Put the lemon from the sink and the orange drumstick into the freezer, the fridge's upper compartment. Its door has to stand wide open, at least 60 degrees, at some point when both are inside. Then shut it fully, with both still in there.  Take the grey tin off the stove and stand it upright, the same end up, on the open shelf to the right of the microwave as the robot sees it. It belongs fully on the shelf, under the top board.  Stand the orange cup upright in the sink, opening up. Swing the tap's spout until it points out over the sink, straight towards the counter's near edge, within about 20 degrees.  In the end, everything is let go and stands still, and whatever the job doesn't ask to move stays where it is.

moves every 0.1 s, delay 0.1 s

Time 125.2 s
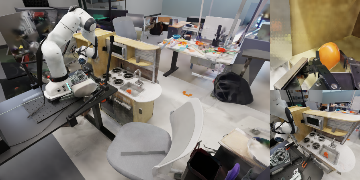C537 R358669651482518597597489520045e404554541

R502512505498503496490e502511506
R502513505498503496490e503511505
R502513503498503496490
R501512500497503497490
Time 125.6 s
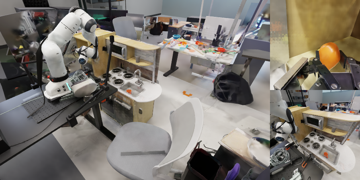C537 R358669654483517597597488519045e405556542

R500511497497503497490
R500510496497502497490
R500510495497502497490
R500509495497502497490
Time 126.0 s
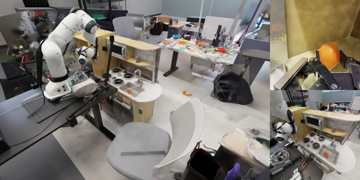C537 R358670654484517597598488518045e405557543

R500508495497502498490
R499505496
R498504496
R498504496
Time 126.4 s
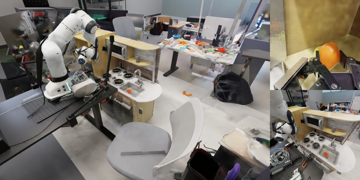C537 R359671654486518597598486516045e405558543

R498504496
R498504496
R499504496499499500519
R499504496499499500519
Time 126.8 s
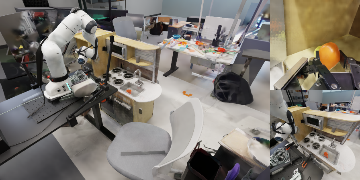C537 R359671654487519597598486516045e405558543

R499504496499499500519
R500501499500500500512
R502497502
R502495504
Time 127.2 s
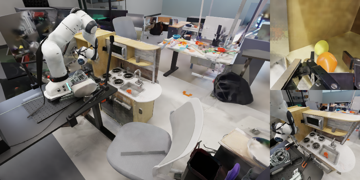C537 R358673652486521597598487517064e405558543

R502495504
R502495504
R501495503
R501496502
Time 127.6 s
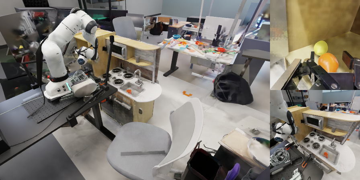C537 R358673653486521597598486517064e405558543

R500497501
R500497501
R500495488503498494500
R500493475505496489500
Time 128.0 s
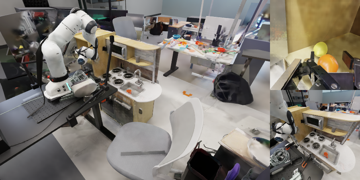C537 R358672653486520597597485517064e405557543

R494489461505492485500
R488484452505488484500
R489484460503489487500
R487480459503487488500
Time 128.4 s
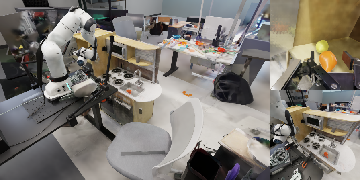C537 R357671646483518597594472522064e404554541

R484477457503485487500e491466476
R485479461503485489500
R487476456503483488500
R488473452502480487500
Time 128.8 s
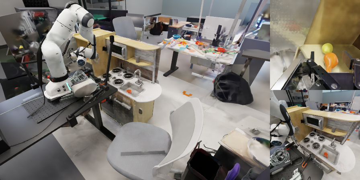C537 R353666636473518595586461532064e401546536

R490468448501477485460
R493465446500476483460
R496461448497476483460
R498458451495476483460
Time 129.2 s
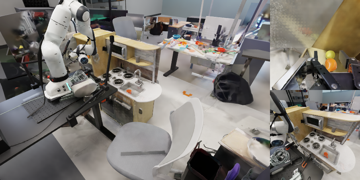C537 R351658625457519588572447546047e395535528

R500456456494476482460
R502456459492477481467
R503456465491478480476
R505457470490479479485
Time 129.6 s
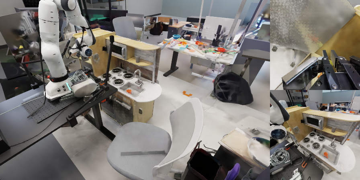C537 R351644617441527576550438560010e377521516

R505457478489480478495
R505457484489480479500
R504457494488481479500
R503457502488481480500
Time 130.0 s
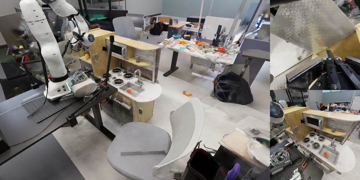C537 R352630613434544561522435572000e355514504

R501460512488482480500
R499463519488482481500
R495468524487482481500
R491472528487482482500
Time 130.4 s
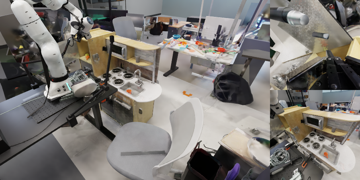C537 R351617617436564543494440580000e343514499

R485477529488483482500
R480481531488484483500
R488490524491489489500
R485493523492490489500
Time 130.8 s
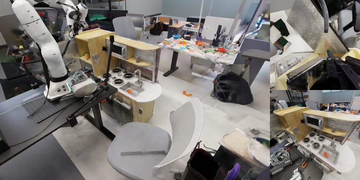C537 R343608624445580525468453582000e343514501

R483495523492489487500
R488498520494492490500
R481498521495492488500
R476499520496491486500
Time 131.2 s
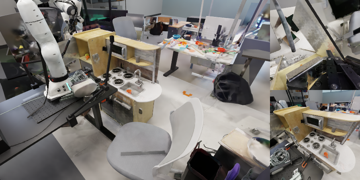C537 R336606627455589513453465581000e348514505

R481500518497493488500
R474503517498492487500
R472506515498491485500
R478506514498493489500
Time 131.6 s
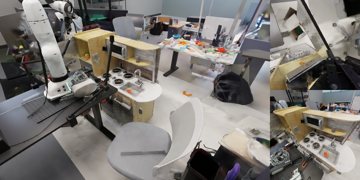C537 R327607629470595506441477577000e352515509

R473512512498493488500
R473517511498492487500
R480517509498493489500e522512532
R481524506498494489500e517513533
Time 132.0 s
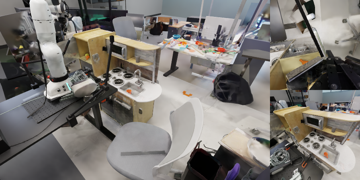C537 R317610629486599503431488572000e357517514

R488527504497494488500
R492528503497495487500
R495523504497496491500
R499521505498497493500
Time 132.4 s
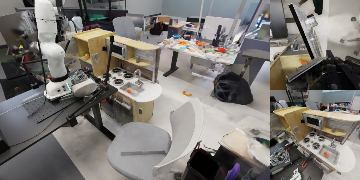C537 R310617628499600501426498567000e358519521

R503519506498498494500
R506518506498498494500
R505516506498498494500
R505514506498499495500
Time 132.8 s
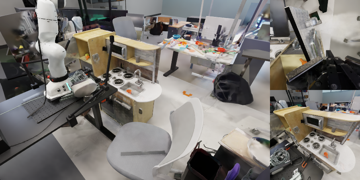C537 R309622627506600500424504565000e358521525

R505513506499499495500
R505513506499499496500
R505513506499499496500
R506512506499499496500
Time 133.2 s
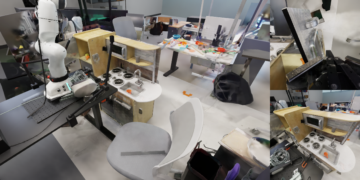C537 R308625626510600500423507564000e358522527

R506509506499500497500
R507507507
R507505508
R508504508
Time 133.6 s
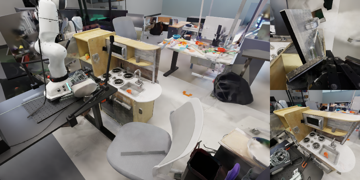C537 R307626626512599500423509563000e358522528

R508504508
R505504507
R503503505
R501502503
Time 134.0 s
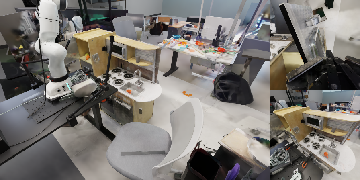C537 R309627627513599500423510563000e359523529

hold
hold
R500498498
R500498498
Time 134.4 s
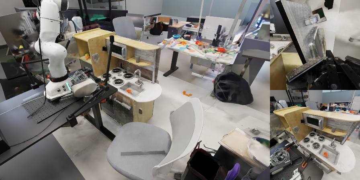C537 R309628628512599499423510563000e360524531

R500498498
R500498498
R500498498
R501498498
R501499498
R502499498
R502499498
R502500498
R502500498
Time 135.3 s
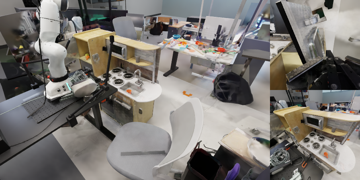C537 R309627628513599499423510563000e360524531

R501501498
R501501498
hold
hold
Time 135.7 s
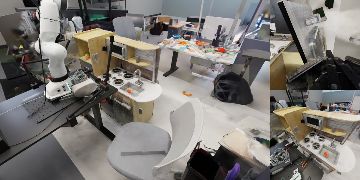C537 R310627628513599499423511563000e360524530

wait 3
R507501497500499499500
R515501493499498496500
R522501490499497494500
R527501488499496492500
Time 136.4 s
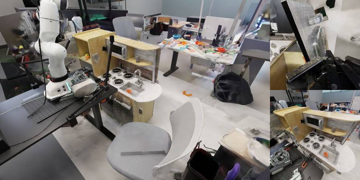C537 R312628626515599499424512564000e359523529

R532499487500495489500
R537498486500493486500
R544497487501491483500
R551497487501490481500
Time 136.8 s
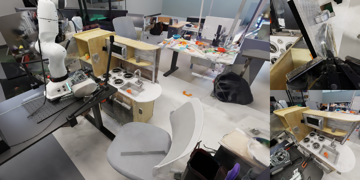C537 R320628622525597500424520562000e358521525

R542497491500492485500
R545496495501492485500
R548495499501491485500
R540496502501492488500
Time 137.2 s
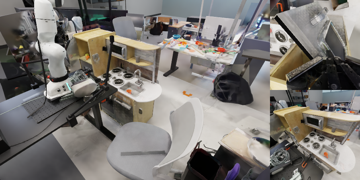C537 R330628620537593502424529558000e356519520

R543496506501492488500
R545496511502491488500
R536497511502491491500
R535498515502491492500
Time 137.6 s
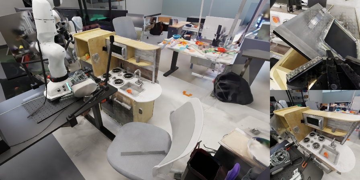C537 R342628621547588505425537555000e356518518

R532498518503490493500
R530498520503490493500
R526498520503490494500
R522498520503491495500
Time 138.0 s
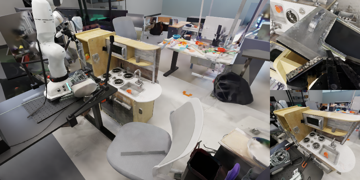C537 R353628624554584511425541552000e356518518

R517499518502491496500
R512499516501492497500
R509500515501493498500
R507501515501493498500
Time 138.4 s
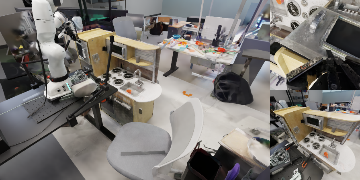C537 R357627627556581514425543551000e357518518

R507501516501493498500
R507502516501493498500
R507503517501493499500
R505504515501494500500
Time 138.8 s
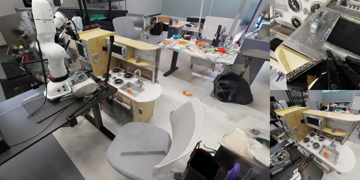C537 R359626629559579517425545549000e357518518

R503505513500495500500
R501505512500495501500
R500505511500495501500
R499505511500496501500
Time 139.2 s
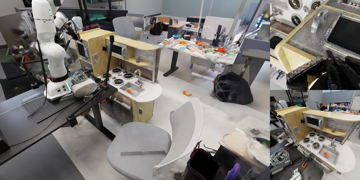C537 R360626629559579518425545549000e357518518

R499505510499496501500
R499505509499496501500
R500503509499497501500
R501501508
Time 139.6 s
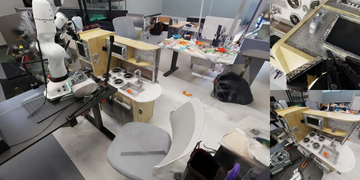C537 R360627630558579519424545547000e358518518

R502500507
R502499507
R502499507
R494492498500500499500
R486485489
R481473485500501498500
R477462480
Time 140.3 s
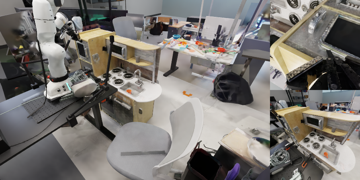C537 R358627630558579520423544546000e357518518

R479453479499502497540
R483448479499503496540
R486446481499503496540
R487446483499503497540
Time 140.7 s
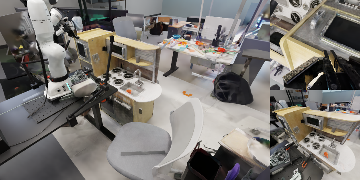C537 R353616628559578521423545546016e352516511

R490461485498503498540
R493475487498503499540
R494488488497503500540
R495496489497503500540
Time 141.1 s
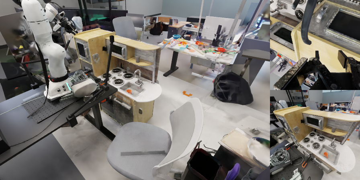C537 R352605627561576522425546547050e347515505

R495497489497503501533
R494497490497503501525
R494497492498502501516
R496496495499501500507
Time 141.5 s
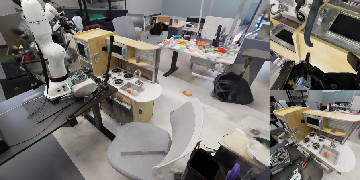C537 R351605625561577520426547548084e347514504

R498497497
R500498498
hold
hold
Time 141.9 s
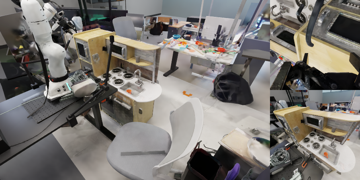C537 R350604624561577519426547548088e346514504

hold
hold
hold
hold
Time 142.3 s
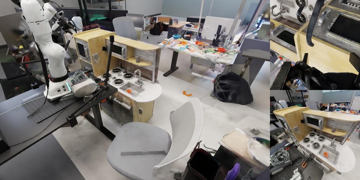C537 R350604624561577519426547548088e346514504

hold
hold
hold
hold
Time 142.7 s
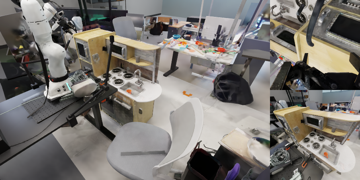C537 R350604624561577519426547548088e346514504

hold
hold
hold
hold
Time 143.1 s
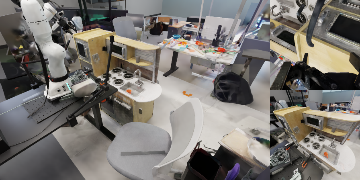C537 R350604624561577519426547548088e346514504

done
